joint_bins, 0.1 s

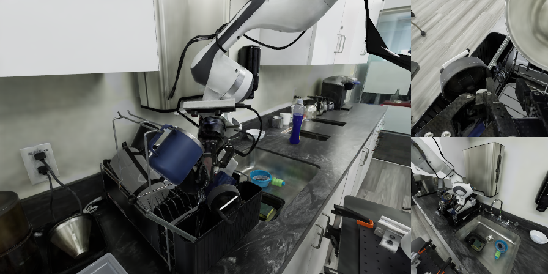R joints 12 24 -11 -114 54 100 43, 495 205 207, -34 73 -59, 93 36 -10, 31. Camera 241 564 472, 54 -77 -34, -82 -57 -1

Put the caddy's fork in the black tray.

129 128 129 127 129 129 128 91
